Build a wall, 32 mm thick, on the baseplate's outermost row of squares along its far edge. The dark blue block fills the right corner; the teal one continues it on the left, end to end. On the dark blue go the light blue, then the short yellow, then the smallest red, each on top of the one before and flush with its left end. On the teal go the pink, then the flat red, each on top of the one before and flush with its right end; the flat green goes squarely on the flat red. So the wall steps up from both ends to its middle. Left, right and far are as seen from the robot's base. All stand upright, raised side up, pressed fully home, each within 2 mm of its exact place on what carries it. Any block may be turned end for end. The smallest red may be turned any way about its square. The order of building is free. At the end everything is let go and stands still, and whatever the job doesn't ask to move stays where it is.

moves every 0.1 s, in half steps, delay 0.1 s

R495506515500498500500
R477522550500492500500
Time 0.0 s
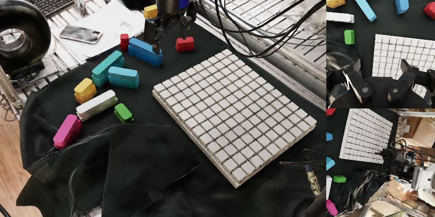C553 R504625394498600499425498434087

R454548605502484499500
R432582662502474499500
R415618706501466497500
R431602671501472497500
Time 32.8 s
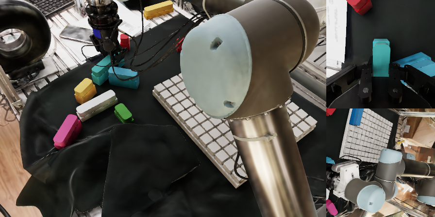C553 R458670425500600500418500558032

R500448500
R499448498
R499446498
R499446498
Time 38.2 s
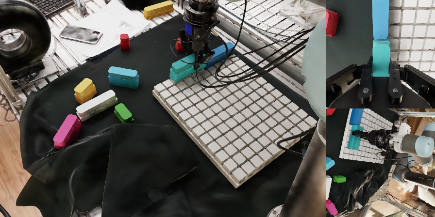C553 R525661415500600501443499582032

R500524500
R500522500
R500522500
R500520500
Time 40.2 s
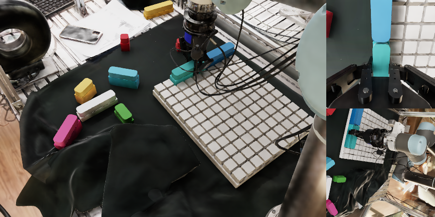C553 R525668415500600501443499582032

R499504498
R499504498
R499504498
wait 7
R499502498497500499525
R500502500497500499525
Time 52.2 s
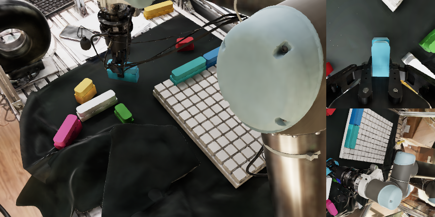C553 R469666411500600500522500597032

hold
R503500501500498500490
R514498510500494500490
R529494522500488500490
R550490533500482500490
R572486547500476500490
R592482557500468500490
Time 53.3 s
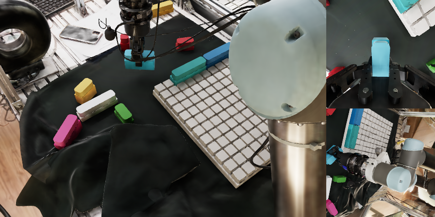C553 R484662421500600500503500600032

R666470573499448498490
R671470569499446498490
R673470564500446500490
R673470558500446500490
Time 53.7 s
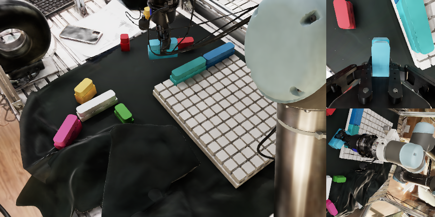C553 R503658430500600500482500598032

R668472551500448500490
R659474544498450501490
R648476535498454501490
R633480528500458500490
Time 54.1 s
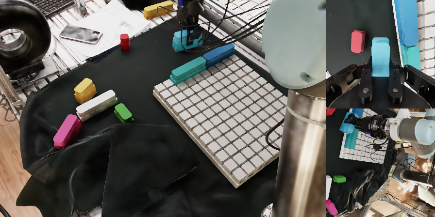C553 R523654437500600500461500592032

R615482521500464500490
R592486514500472500490
R567490508500480500490
R544496504500488500490
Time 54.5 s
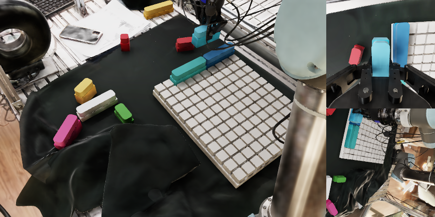C553 R538652440500600500447500585032

R524498502500492500490
R513500500
R506502500
hold
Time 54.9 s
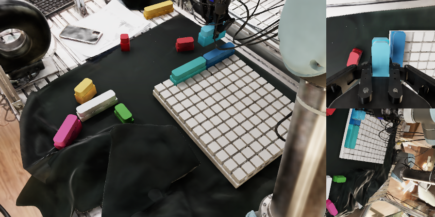C553 R542651441500600500443500582032

hold
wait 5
R502500489
R504500475
R504500465
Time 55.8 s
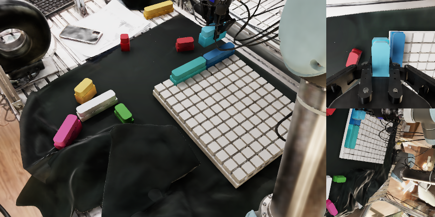C553 R542652440500600500443500582032

R506500458
R506500464
R508500461
R508502461
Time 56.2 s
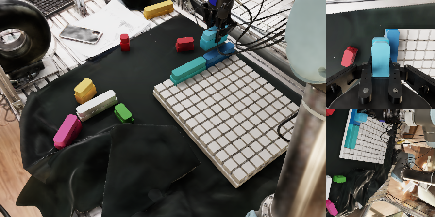C553 R543652436500600500443500582032

R508502461
R508502461
R506502464
R505500471
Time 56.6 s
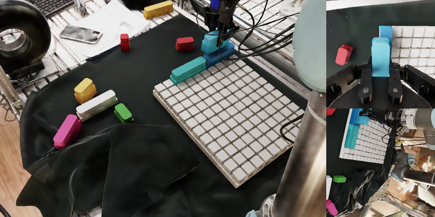C553 R543652431500600500443500582032

R503506480
R502512487
R502518493
R501520496
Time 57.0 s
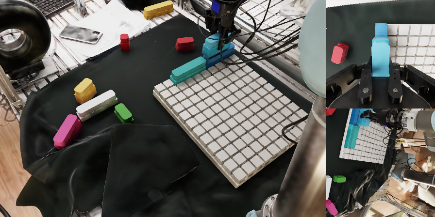C553 R544652429500600500443500582032

R499520498
R500520500
R500518500
R500518500
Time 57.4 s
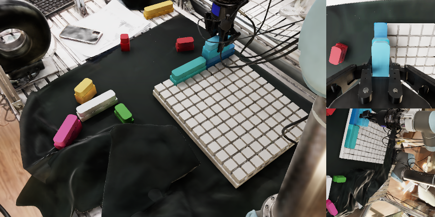C553 R544654428500600500443500582032

R500518500
R500518500
R500516500
R499516498
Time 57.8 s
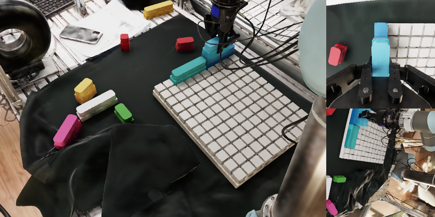C553 R544656428500600501443499582032

R499516498
R500514500
R500514500
R500514500
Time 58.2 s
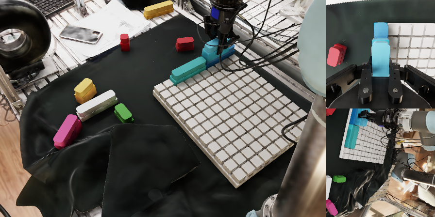C553 R544657428500600501443499582032

R500514500
R499514498
R499514498
R499514498
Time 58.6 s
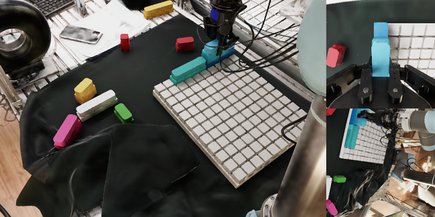C553 R544658428500600501443499582032

R499514498
R500512500
R502510499
R502508499
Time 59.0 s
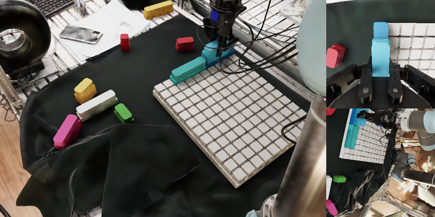C553 R544659428500600501443499582032

R500506500
R500506500
R500504500
R500504500
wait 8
R499502498498502501524
R499500498498502501524
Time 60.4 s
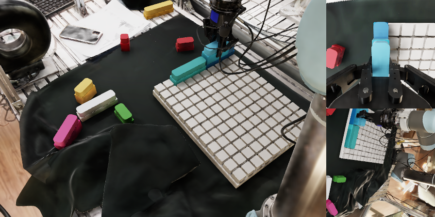C553 R544660428500600500443499582032

R501500497498502501524
R501498497500502500524
R501488497499500498524
R500474500500500500511
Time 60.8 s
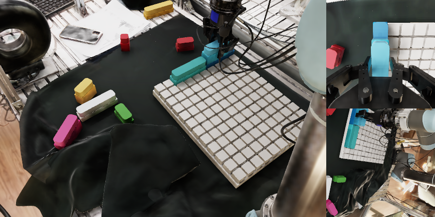C553 R544660428500600500443500582051

R500462500
R498452501
R498446501
R500452500
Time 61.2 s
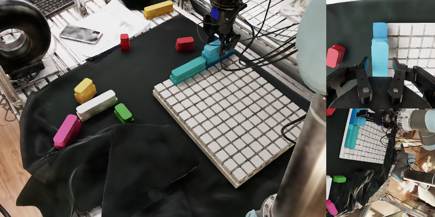C553 R544657428500600499444500583056

R500452500
R500452500
R500448500
R500446500
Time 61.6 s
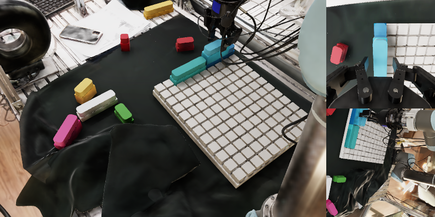C553 R544652428500600499443500582056

R500444500
R500452500
R500464500
R499476498
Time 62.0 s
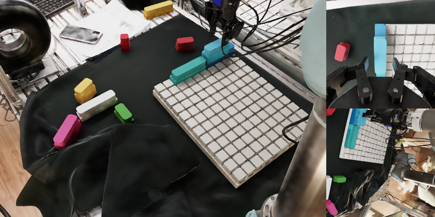C553 R544646428500600499443500582056

R499484498
R499488498
R498492501
R498492501
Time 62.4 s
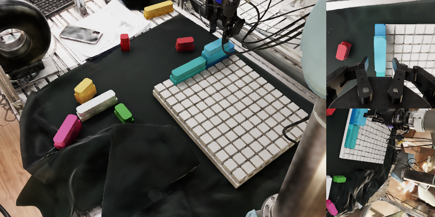C553 R544645428500600499443500582056

R498494501
R500496500
hold
hold
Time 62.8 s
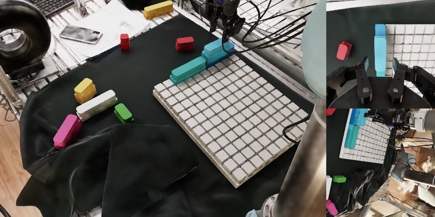C553 R544644428500600500443500582056

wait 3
R482504498499498498500
R437508490499490498500
R369516476499480498500
R289526453500468500500
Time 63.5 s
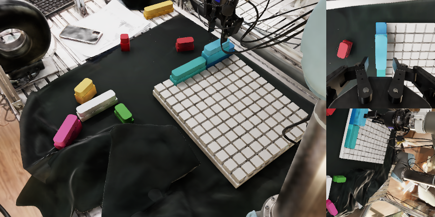C553 R541644428500600500442500582056

R212536421500456500500
R255530429500462500500
R212538391500456500500
R287528412500466500500
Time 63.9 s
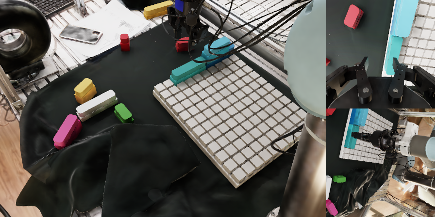C553 R514647421500600500431500572056

R240536369500460500500
R303530393500468500500
R257538344500460500500
R314530375500470500500
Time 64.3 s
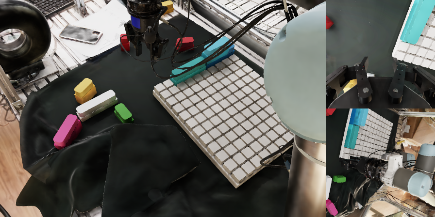C553 R485650408500600500420500561056

R278538328500462500500
R333530363500470500500
R308538322500464500500
R358530361500474500500
